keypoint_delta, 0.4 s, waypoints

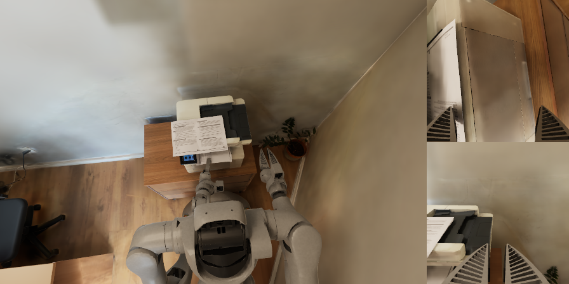R 233 1042 368, -9 37 92, 99 -1 10, 22. L -51 1294 351, 6 71 70, -3 70 -71, 120. Camera 1465, -2 93 38, 100 2 0

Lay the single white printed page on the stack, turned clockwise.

R500499500495500500504501500 L502499483500498501500506495
